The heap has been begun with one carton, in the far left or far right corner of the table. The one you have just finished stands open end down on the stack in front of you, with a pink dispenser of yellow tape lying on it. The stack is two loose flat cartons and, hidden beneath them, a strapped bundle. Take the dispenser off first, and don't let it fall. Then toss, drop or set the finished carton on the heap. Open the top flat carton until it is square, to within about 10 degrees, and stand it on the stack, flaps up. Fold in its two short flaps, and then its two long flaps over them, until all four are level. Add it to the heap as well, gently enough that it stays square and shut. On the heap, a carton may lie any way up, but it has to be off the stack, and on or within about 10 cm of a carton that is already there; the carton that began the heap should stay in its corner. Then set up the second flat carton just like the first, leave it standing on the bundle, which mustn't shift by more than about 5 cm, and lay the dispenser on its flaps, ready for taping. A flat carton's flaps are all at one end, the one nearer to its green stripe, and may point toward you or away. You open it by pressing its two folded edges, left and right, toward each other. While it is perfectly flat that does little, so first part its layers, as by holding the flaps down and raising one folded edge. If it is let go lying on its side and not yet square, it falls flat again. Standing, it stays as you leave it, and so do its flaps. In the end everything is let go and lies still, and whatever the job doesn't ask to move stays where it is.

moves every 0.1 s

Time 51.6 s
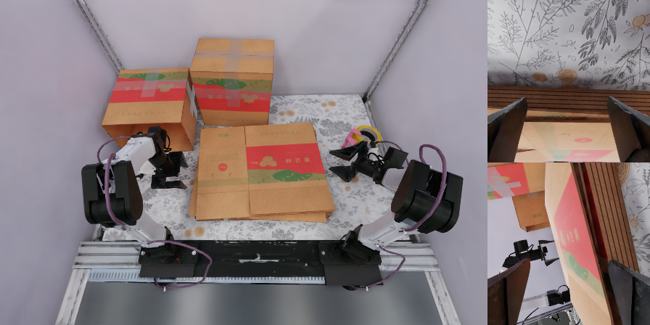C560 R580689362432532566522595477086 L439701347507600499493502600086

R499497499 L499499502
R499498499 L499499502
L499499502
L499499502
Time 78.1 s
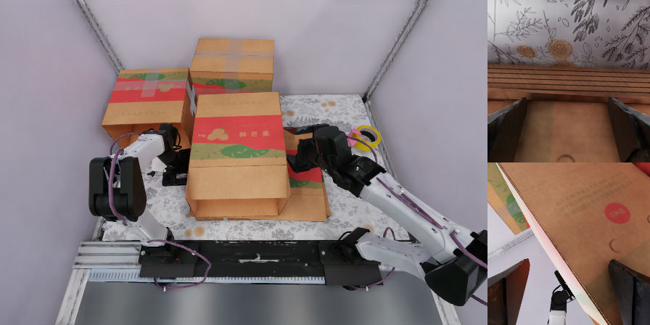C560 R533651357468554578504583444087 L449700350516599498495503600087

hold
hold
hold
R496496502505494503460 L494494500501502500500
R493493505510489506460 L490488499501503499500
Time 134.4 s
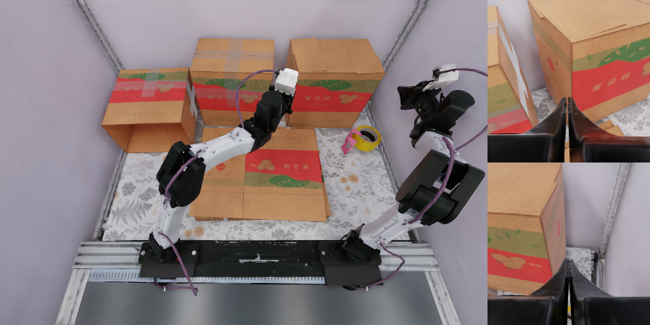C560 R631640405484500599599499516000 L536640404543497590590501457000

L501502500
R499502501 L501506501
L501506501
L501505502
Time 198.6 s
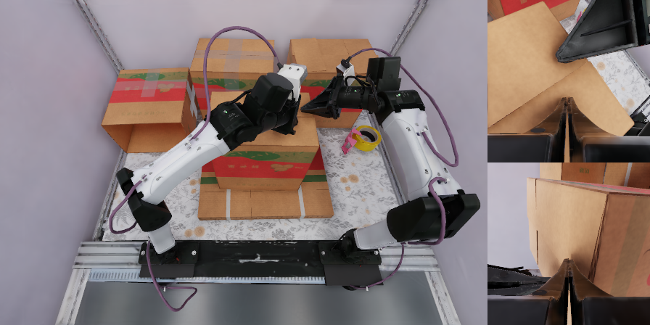C560 R540624368416537541544589511000 L534623356563545563577475441000

R500517501502502497500 L501519496498503502500
R501509499499502497500 L497515495498503504500
R503505499497503497500 L495509495500503505500
R504496498497504498500 L491500495502504504500
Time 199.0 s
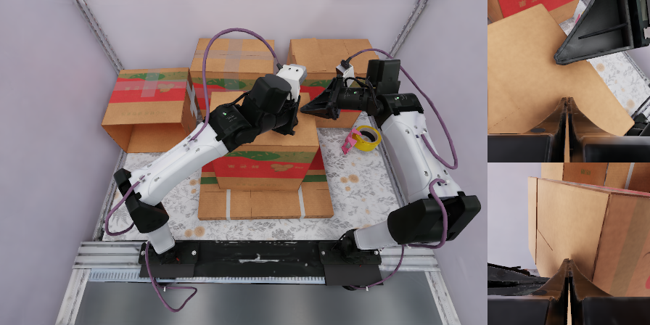C560 R540624368416535541544589513000 L534623356564544563576475440000

R506487498496505498500 L487491495504504504500
R508473501500505499500 L483477495507504502500
R509463504503506500500 L479463495509503499500
R507476506502505500500 L482463495507502497500
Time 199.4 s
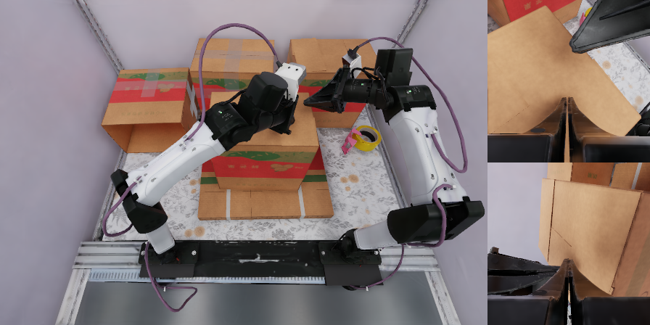C560 R540616366417534543544588515000 L532622356564544563575481437000

R506492505498505500500 L487468494506502496500
R504506505495504500500 L492479493503502497500
R504509505494504500500 L495490494
R504508505495504500500 L497493495
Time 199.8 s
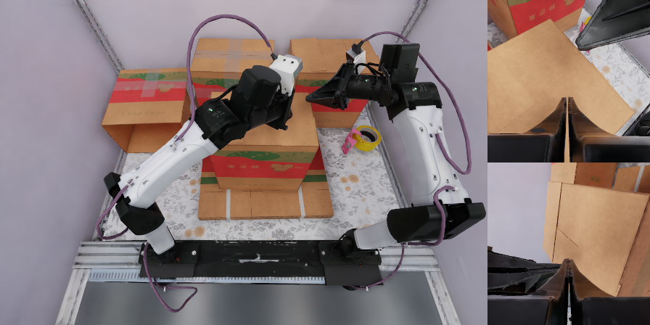C560 R541612367417533545544588517000 L529616356565540564575482436000

R503507505496503499500 L498492495
R503507505496503499500 L498491496
R502506504497502499500 L498491496
R502503503 L498492497
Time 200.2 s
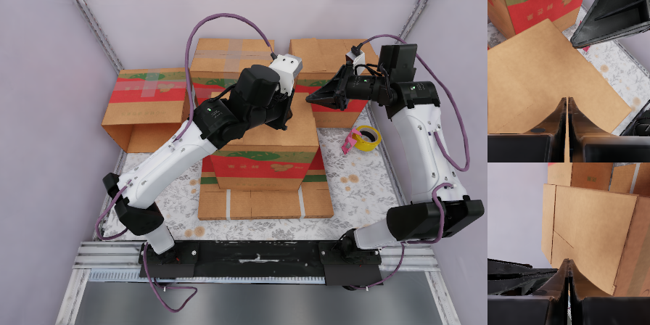C560 R542614368418535545545589512000 L529614355566540564574482435000

L498495498
L499498500
hold
R499498499 L501503501
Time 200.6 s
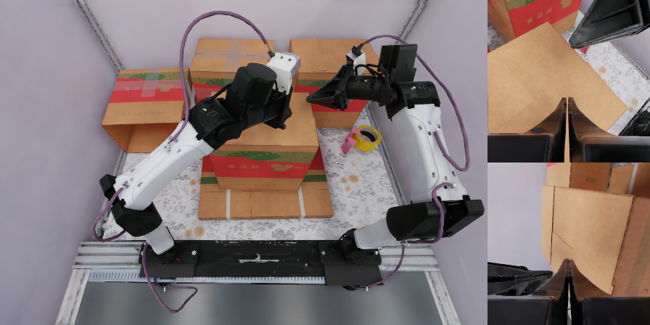C560 R542614368419536546545589511000 L528613355567538564573481435000

L501503501
L501503501
L501503501
L502503501
L501503501
L501503501
L501503501
R511504497500501496540 L492503501500498501540
R522509494499502491540 L482503501501496501540
R536510495500504486540 L469503500501494502540
R545510498501505484520 L458501498501492502520
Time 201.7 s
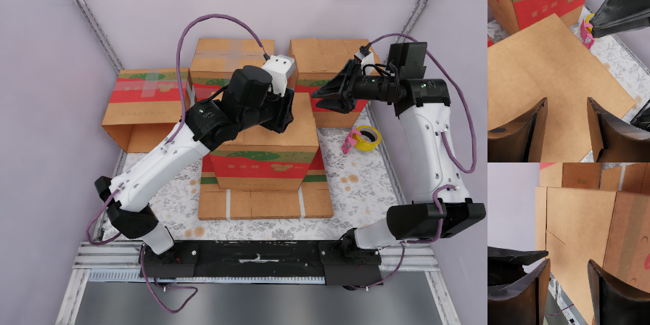C560 R548614367423540549551585510045 L524615355565540565575482436045

R542512499501504485516 L460496498502492501517
R542513502501504485508 L458497498502491502509
R542512504501504485500 L457503499502490503500
R545508508503506485500 L454510500500489505500
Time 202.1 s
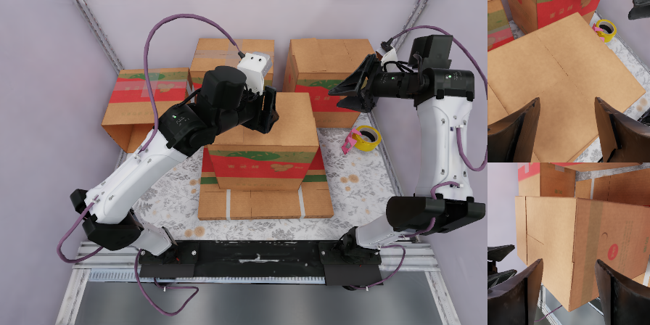C560 R560614369431548555561579508056 L514611354561537569578482441058

R536507506503504488500 L462511501500491505500
R535512506502505488500 L462509500500490505500
R536516507503505488500 L460510499500489505500
R543518511503507486500 L454514498500488506500
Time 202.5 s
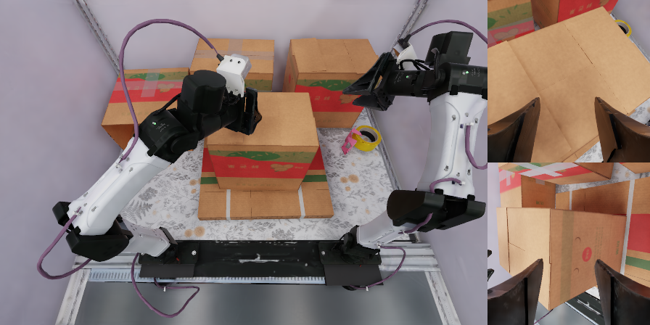C560 R571615371441553561570571506056 L502611353555538575583484447058

R535516510503505489500 L463512499500490506500
R533522511503504488500 L464510499500491505500
R532527513503504487500 L466511499500492505500
R538532515504506485500 L462516499499492506500
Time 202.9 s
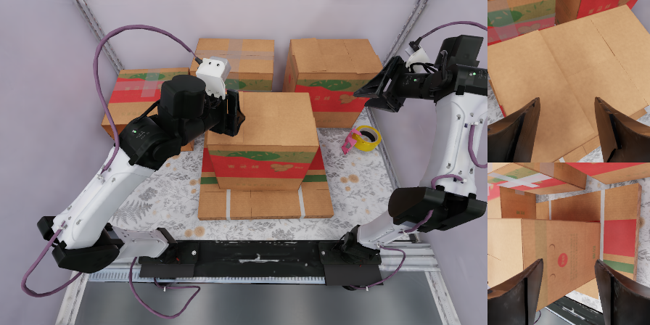C560 R583621374452558566578563501056 L490611353547537580588486455058

R533526514505505487500 L467515498498494506500
R534521514508505485500 L469512497499497505500
R535518514510505484500 L470513497498500504500
R539521515511506482500 L468517497498502504500
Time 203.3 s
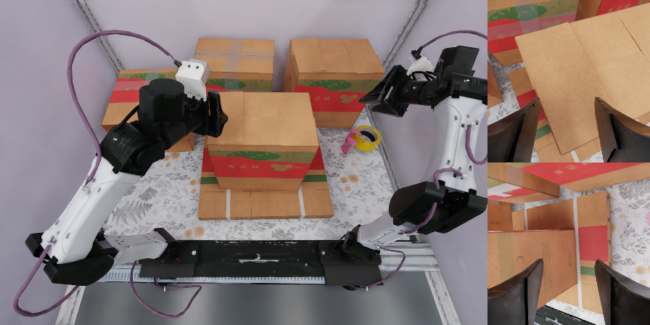C560 R592631377462562569584555496056 L478612353541537583591488460058

R534516513510505484500 L477515496497503503500
R534518513509505484500 L477514495498505503500
R534519513509505485500 L476514496497507502500
R538525511508506484500 L468518499497506502500
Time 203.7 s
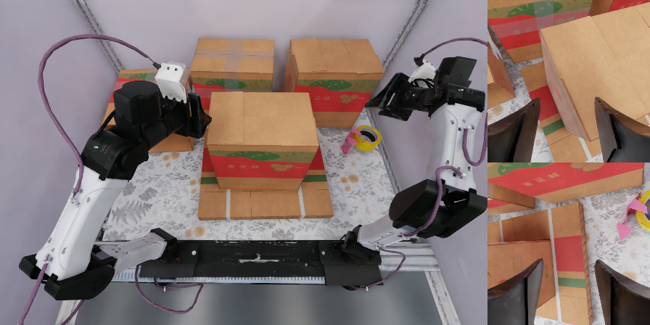C560 R602639380474563573589545493056 L467612353540536584592489461058

R530517509507505487500 L479515498497506502500
R530517509507505487500 L481515496497507501500
R531517510507505486500 L479515497497507501500
R536525509506506486500 L467517500497505501500
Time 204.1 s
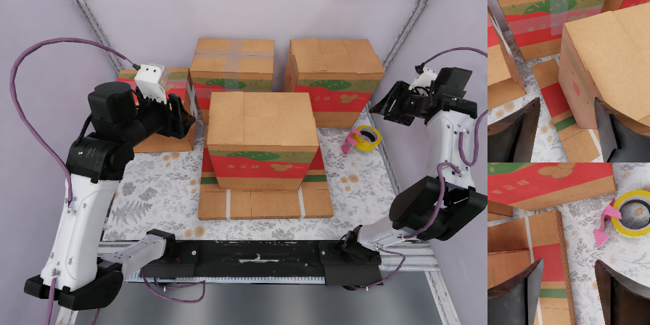C560 R610647382483564575592537488056 L456613354539536585592490462058

R529518507505505488500 L476516499497505501500
R530517508506505487500 L480515498497507500500
R531519510506505487500 L480515498496507500500
R535527510505506486500 L469516500496504500500
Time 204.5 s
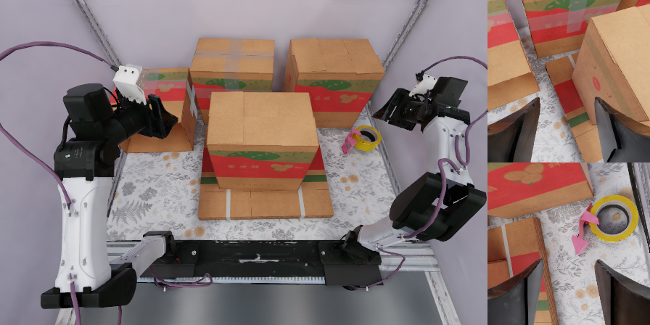C560 R617654383493564576594530484056 L445614354537535586593491464058

R530521508504505488500 L476516500496504500500
R529523510504505488500 L478516502496505499500
R529527512504505487500 L476516503496505498500
R532537512503506487500 L466516504496503498500
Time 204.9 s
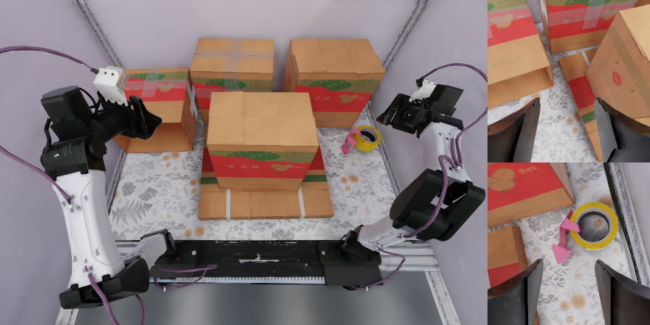C560 R623661384502563578595522480056 L433616355534536587594491467058

R529534509502506489500 L473514503496503498500
R528534511503506488500 L490509502497505498500
R526533514505506487500 L504504500498506498500
R525537515505506486500 L507500499499505499500
